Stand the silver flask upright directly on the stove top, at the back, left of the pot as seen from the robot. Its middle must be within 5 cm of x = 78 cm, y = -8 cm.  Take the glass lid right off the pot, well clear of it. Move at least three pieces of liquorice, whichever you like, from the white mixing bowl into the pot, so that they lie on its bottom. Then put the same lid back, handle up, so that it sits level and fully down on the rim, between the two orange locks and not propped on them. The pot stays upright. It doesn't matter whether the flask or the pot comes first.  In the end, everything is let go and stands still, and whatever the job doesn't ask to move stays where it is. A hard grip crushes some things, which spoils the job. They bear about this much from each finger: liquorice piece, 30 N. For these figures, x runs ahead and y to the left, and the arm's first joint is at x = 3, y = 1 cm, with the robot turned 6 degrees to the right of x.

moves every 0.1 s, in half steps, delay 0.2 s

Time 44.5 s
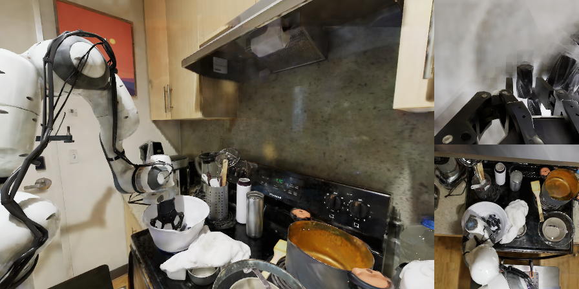C508 R452619414505599490594499534028e414467352

R500504503
hold
hold
hold
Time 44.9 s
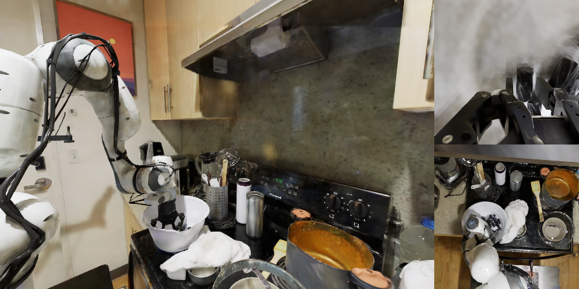C508 R452620414503599490594500534028e414468353

hold
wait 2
R499498499501500499488
R500498500501500499488
R500498497500500500490
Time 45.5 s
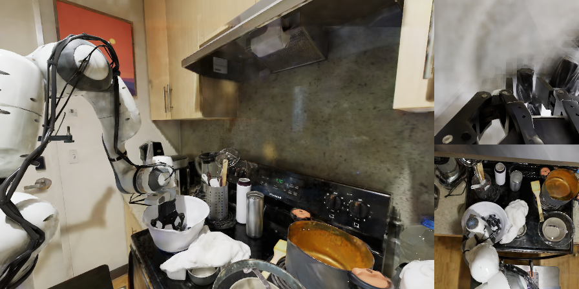C508 R452621414503599490594500534027e415468353

hold
R498498496
R498498496
R498498496
R498498496
R498498496
R498498496
R498498496
R500472497
R500446497
R500404497
R500368494
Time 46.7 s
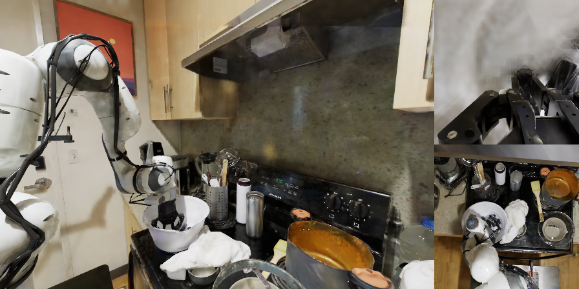C508 R452620415503599490594500534016e414467352

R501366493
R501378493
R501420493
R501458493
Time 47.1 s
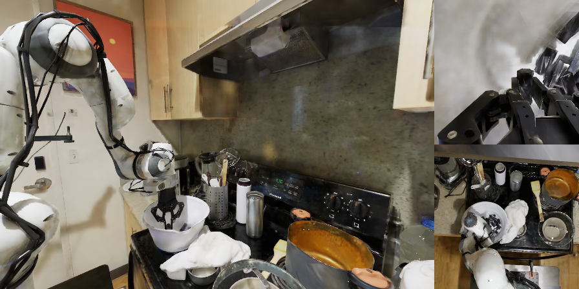C508 R452607415502600490594501534016e413463343

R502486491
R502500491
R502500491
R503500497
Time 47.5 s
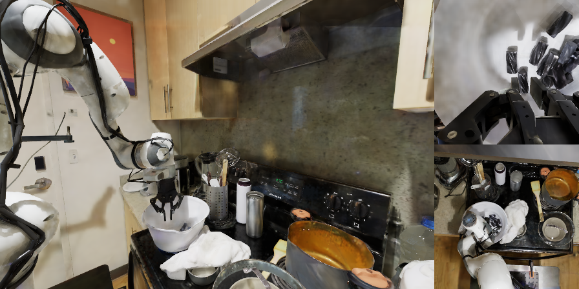C508 R452597415502600491594501534016e412460335

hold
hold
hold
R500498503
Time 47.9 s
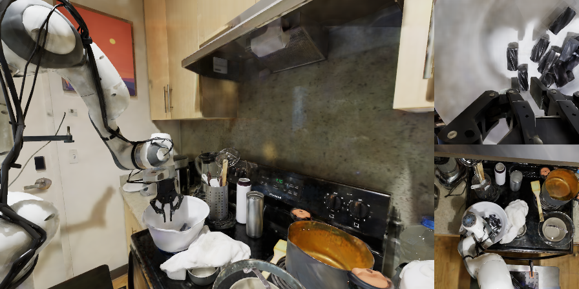C508 R452598414503599490594501535016e412460335

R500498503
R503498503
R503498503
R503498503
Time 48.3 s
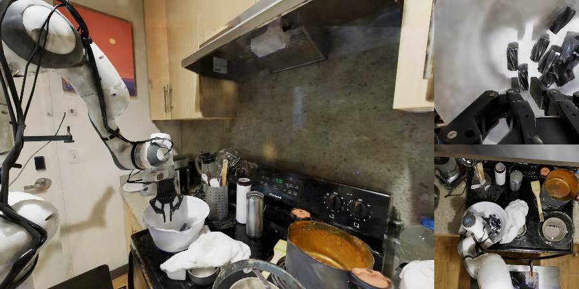C508 R452598414503599490594500534016e412460335

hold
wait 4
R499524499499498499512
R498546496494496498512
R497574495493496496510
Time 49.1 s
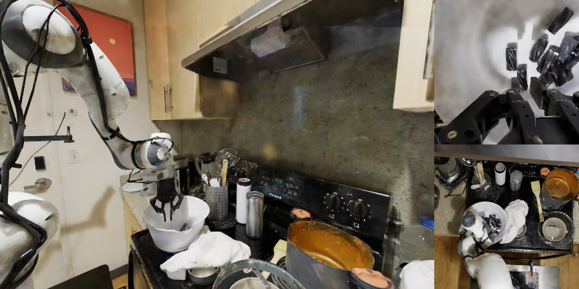C508 R452597414503599490594500534017e412460335

R494590498491496495500
R495584503493496496500
R496576507496496496500
R497564513
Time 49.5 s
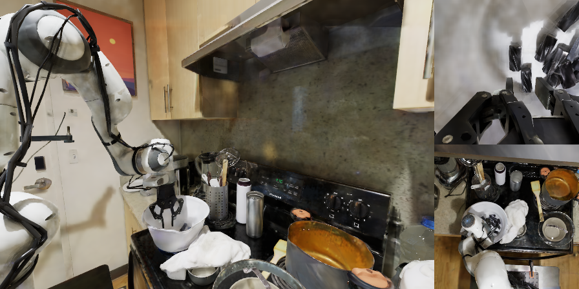C508 R452605412505599485593501536028e412462340

R500544516
R498540514
R498536514
R495534514
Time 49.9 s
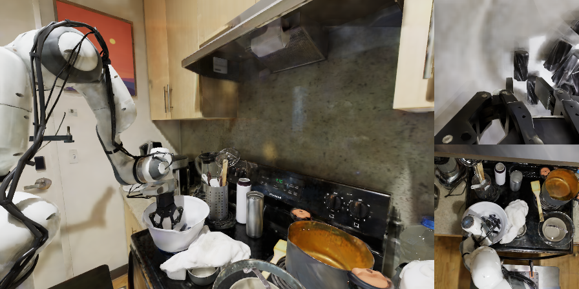C508 R452612411506598482593501537028e413465347

R495530514
R495530514
R495530514
R495530512
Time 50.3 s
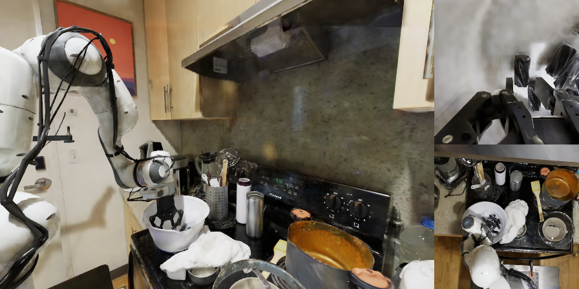C508 R452616411506598482593501537028e413466350

R495532512
R495528512
R494522513
R494518513
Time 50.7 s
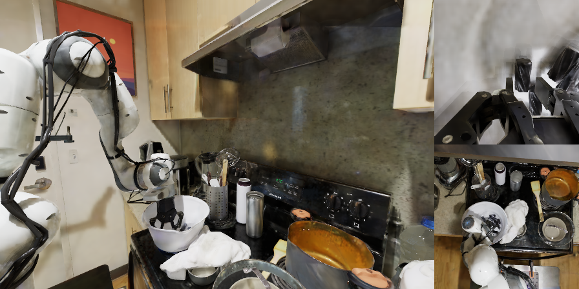C508 R452618411507598482593500537028e413467352

R494514513
R494512513
R494512513
R495512509
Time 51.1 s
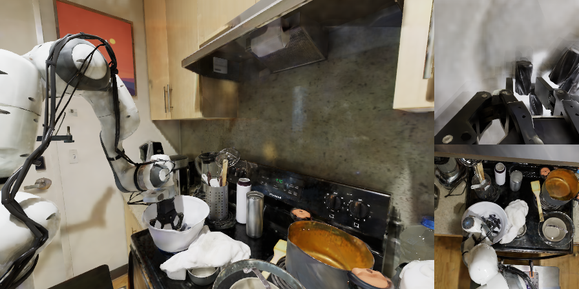C508 R452619412507598482593500537028e413468353

R498508506
R501504501
hold
hold
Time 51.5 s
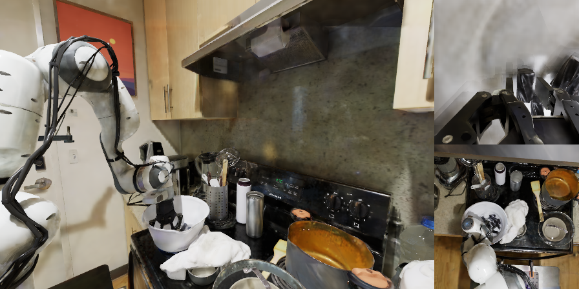C508 R451620413507598484593499538028e413468354

hold
hold
hold
hold
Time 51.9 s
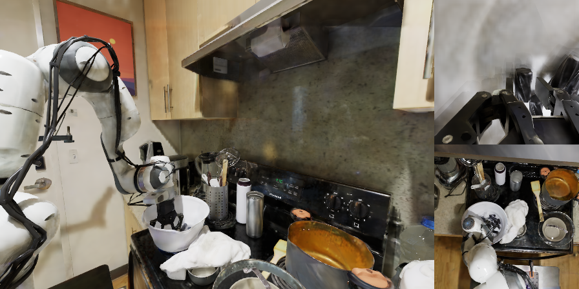C508 R452621413507598484593499537028e414468354

R497500500499500501488
R497500500499500501488
R499500499499498501490
hold
hold
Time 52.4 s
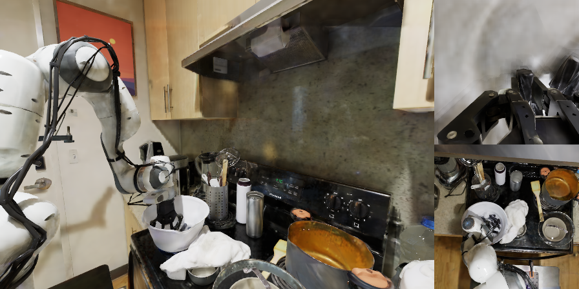C508 R451621413506599484593500536016e414468354

hold
hold
hold
hold
hold
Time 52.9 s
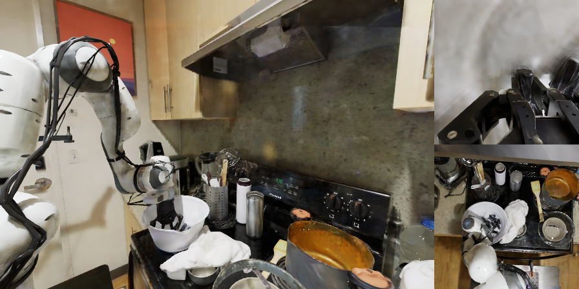C508 R451621413506599484593500537016e414468354

R500482497
R500466497
R500434500
R500404500
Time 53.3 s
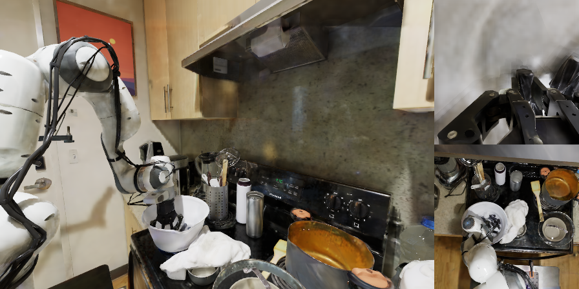C508 R451620413506598484593500537016e414468353

R497382500
R497374497
R495390493
R497412492
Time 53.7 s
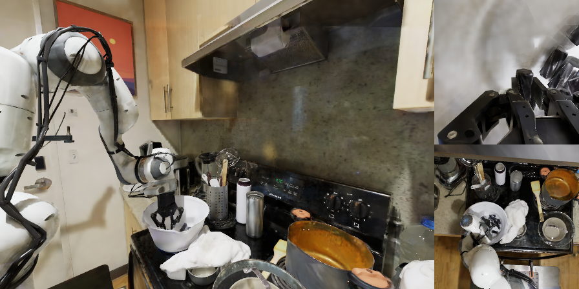C508 R452613414506598482593501537016e413466349

R497444492
R498468490
R498484490
R498492490
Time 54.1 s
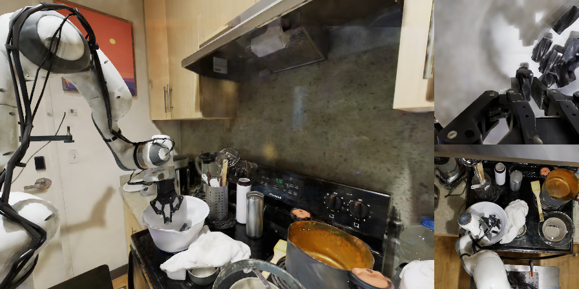C508 R452599414505599484593502537016e412461339

R498492490
R499492492
R498492493
R495492493
R497494495
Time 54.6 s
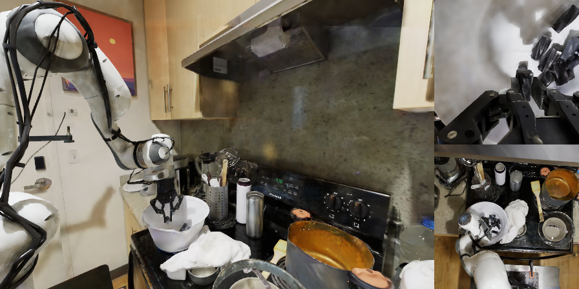C508 R452598414505598483593501537016e412461338

R496496496
hold
hold
hold
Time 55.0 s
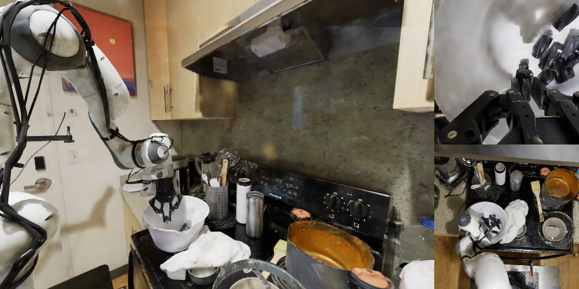C508 R451597413506598484592501539016e411461336

R504502501
R504502501
R503502503
hold
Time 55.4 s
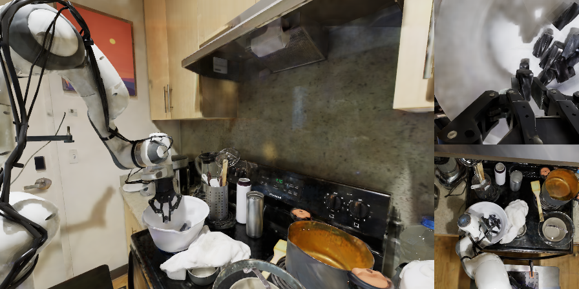C508 R451597413506598484593501538016e411460336

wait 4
R514482499500494500500
R527460494501488501500
R554430484501480501500
R576404474502470504500
R590406468502468504500
